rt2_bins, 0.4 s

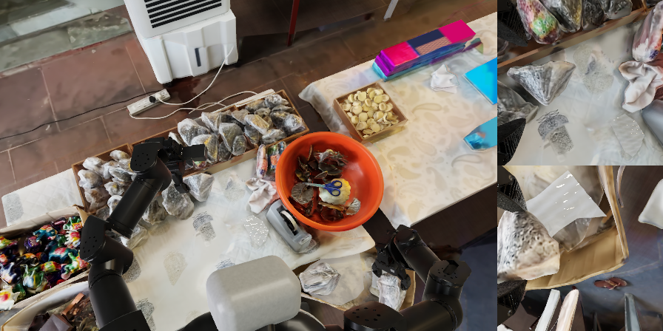R 189 -549 -51, -42 -26 -87, -57 -66 48, 80. L 569 181 168, -2 -26 -96, -100 7 0, 92. Camera 40 10 1389, 42 -3 -91, -5 -100 1

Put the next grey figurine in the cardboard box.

0 128 128 127 128 128 128 146 127 128 127 128 128 128 0
